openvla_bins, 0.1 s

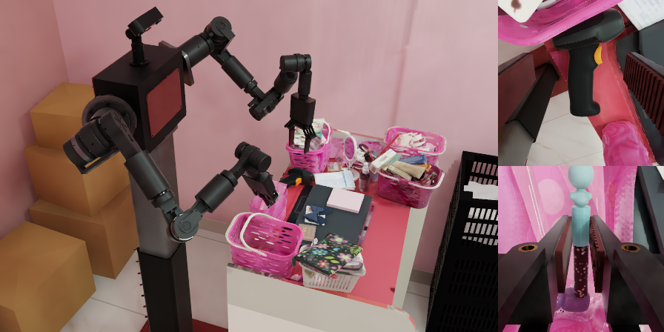R 79 134 1964, 27 50 82, 82 32 -47, 14. L 197 -74 2150, -3 84 54, 70 41 -59, 71. Camera 1321, 0 -83 -56

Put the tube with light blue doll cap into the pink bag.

127 129 129 128 127 128 33 127 130 129 129 129 128 216
